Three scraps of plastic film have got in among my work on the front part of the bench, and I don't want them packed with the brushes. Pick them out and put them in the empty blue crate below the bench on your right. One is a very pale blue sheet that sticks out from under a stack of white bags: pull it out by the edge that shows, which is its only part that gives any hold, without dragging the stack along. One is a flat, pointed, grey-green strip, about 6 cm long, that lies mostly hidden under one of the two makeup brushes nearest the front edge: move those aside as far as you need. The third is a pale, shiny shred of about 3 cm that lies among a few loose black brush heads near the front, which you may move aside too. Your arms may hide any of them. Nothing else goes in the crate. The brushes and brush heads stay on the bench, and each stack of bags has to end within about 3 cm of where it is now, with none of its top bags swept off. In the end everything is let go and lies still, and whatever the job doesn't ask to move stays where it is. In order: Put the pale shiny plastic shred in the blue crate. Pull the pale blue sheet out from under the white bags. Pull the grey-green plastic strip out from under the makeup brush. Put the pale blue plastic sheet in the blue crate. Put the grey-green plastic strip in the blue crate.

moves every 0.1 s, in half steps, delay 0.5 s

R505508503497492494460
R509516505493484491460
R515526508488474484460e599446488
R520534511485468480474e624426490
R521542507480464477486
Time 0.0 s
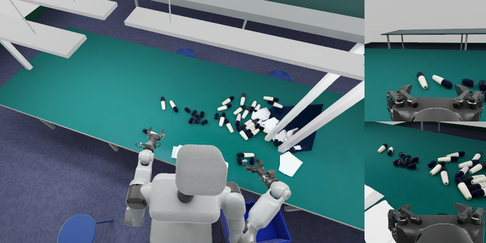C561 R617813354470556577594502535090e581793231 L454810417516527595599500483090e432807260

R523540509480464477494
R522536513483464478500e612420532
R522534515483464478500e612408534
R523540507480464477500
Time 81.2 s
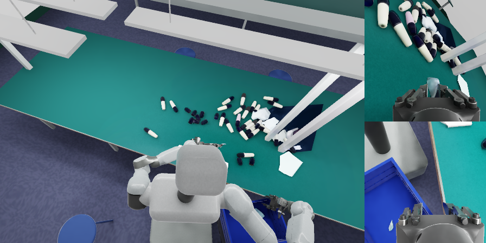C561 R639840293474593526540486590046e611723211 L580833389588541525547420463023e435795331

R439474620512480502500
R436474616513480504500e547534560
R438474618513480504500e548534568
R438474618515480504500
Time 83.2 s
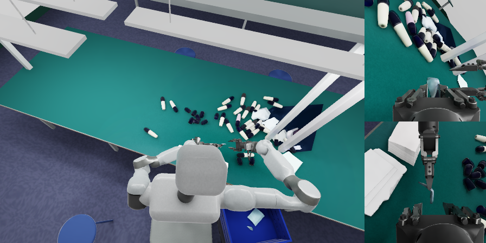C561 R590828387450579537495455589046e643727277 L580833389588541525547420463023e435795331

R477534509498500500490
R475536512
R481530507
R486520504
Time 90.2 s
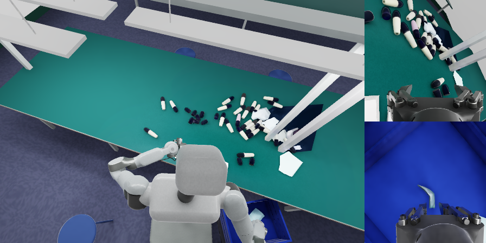C561 R627936250495600503550500586038e592780222 L547818379588541525548420463089e401782325

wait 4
R502474502500500500540
R505448503500500500540
R511414504502498500538
R513392506500498500520
R517382506500498498509
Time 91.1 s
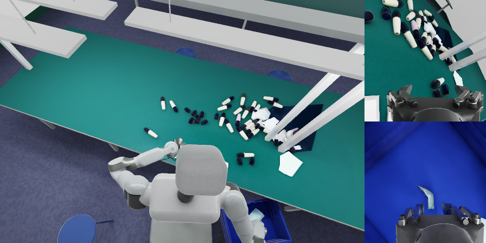C561 R627937250495600502550500586039e592780221 L547818379588541525548420463089e401782325

R518380510
R515380506
R515380506
R513382508
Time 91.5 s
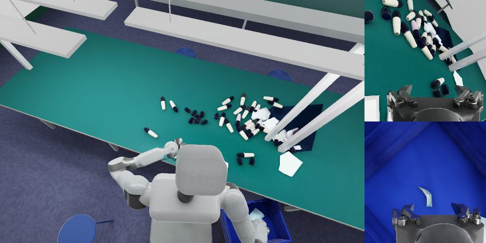C561 R627922251494600502551501586087e592770214 L547818379588541525548420463089e401782325

R513382506
R511398504
R510414503
R508440501
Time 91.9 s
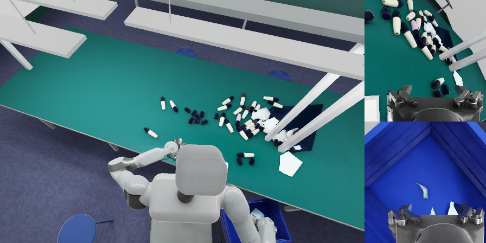C561 R630899253494600503551501586089e592753205 L547818379588541525548420463089e401782325

R506460501
R502480500
R500492502
hold
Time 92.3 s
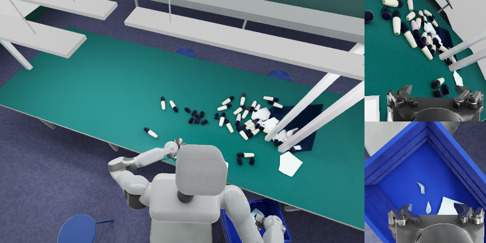C561 R631878255495600503550500586089e592740201 L547818379588541525548420463089e401782325

hold
hold
hold
hold
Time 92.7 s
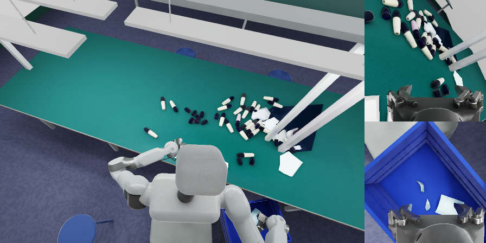C561 R632874254495600502550500586089e591736199 L547818379588541525548420463089e401782325

hold
hold
hold
hold
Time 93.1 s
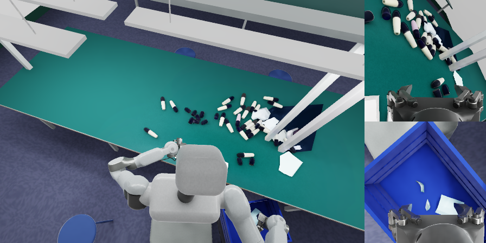C561 R632873255495600503550500587089e591736199 L547818379588541525548420463089e401782325

hold
hold
hold
hold
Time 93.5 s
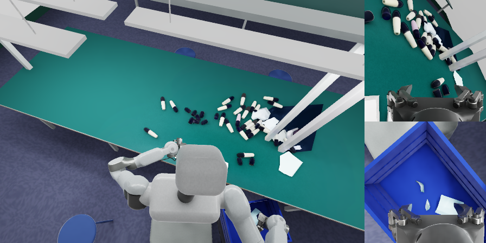C561 R632873255495600503550500587089e591736199 L547818379588541525548420463089e401782325

done
